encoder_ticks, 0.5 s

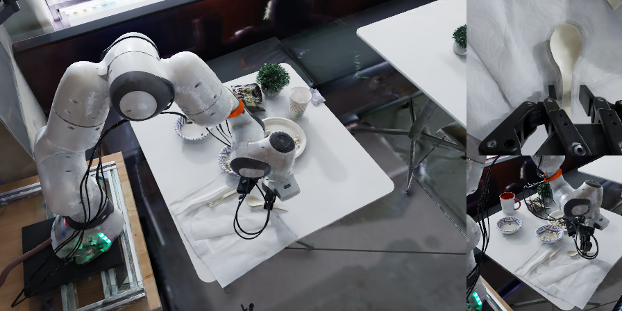R joints 5 31 -15 -125 17 154 14, 539 -111 24, -1 0 -100, 59 80 0, 36. Camera 219 -604 1115, 21 54 -82, 93 -36 0
2101,2396,1877,630,2239,3797,2208,36

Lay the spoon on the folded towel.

2098,2408,1879,639,2248,3801,2193,36
